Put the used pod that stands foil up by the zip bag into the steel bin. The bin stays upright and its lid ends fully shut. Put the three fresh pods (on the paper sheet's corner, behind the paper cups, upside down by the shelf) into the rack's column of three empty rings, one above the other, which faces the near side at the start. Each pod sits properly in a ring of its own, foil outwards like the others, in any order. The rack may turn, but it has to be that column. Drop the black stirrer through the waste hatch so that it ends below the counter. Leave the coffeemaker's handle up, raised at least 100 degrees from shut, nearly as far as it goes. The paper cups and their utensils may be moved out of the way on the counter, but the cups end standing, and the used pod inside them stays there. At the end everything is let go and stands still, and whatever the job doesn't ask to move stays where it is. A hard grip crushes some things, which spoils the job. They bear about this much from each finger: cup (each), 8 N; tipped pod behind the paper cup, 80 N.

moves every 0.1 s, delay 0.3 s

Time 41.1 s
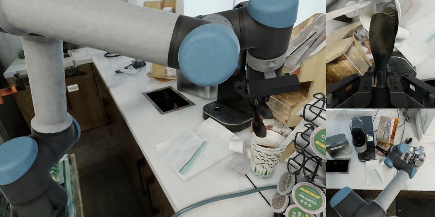C530 R561572379523585547403517516017

R487505511500499501490
R462514531500496503490
R452518538499495503490
R468512525499496502490
R490504508
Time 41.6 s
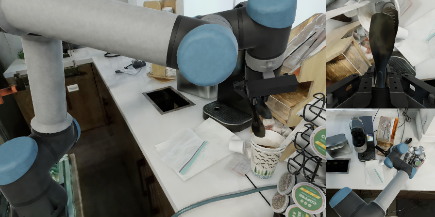C530 R558573381522586547403516515017

hold
hold
hold
R495503510500499501490
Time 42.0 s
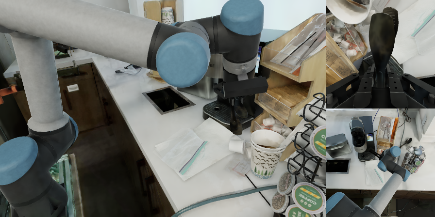C530 R548576388518586547402514511017

R484511534499495503490
R466522567498490506490
R444533595497485509490
R422541611495482511490
R402545616493479512490
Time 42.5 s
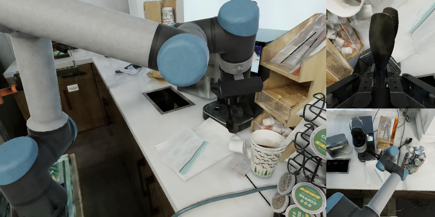C530 R545579396514587547401512508017

R432530574495486508490
R424530566494486508490
R411533564492485508490
R420529556493486507490
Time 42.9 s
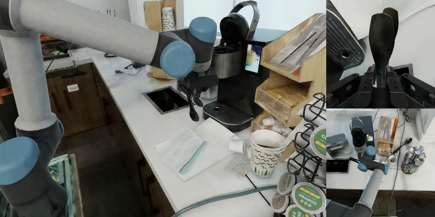C530 R517592433493590542401499485017

R425526543493487505490
R425524534493487504490
R411528538492485505490
R444518520495491503490
